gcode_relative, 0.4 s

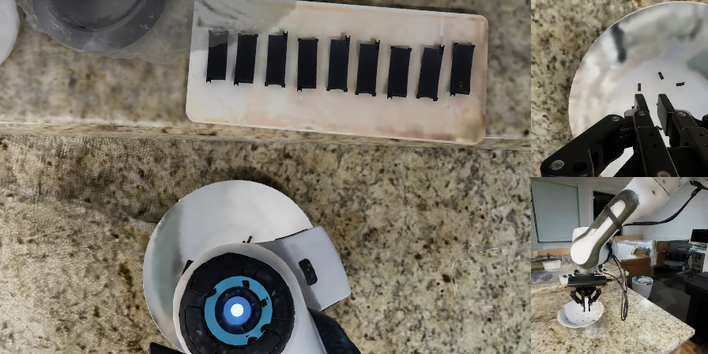R 512 247 58, -3 1 -100, 33 94 0, 17. Camera 554 222 803, 12 1 -99, 3 -100 -1

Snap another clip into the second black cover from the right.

G91 G1 X0.2 Y0.1 Z-11.2 A-0.2 B-0.1 C0.1 S16.1
